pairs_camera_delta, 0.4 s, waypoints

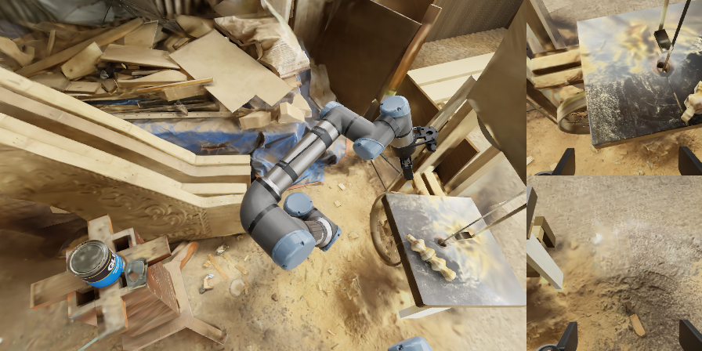R 532 540 573, 47 51 72, 1 81 -59, 88. L 526 -22 972, 49 57 66, -17 80 -57, 88. Camera 1698, 0 -58 -82

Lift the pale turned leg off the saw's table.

L: position x=+5 y=+128 z=-33 rotation rx=-1.7 ry=+22.8 rz=+29.2
